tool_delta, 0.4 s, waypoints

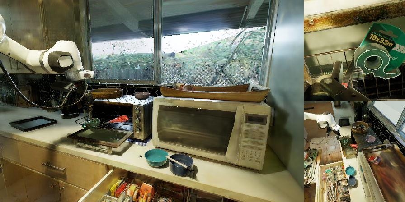R -359 191 780, 8 97 22, -85 -5 52, 88. Camera 433, 0 18 98, 100 0 0

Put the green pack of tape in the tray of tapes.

R481507510502491494500
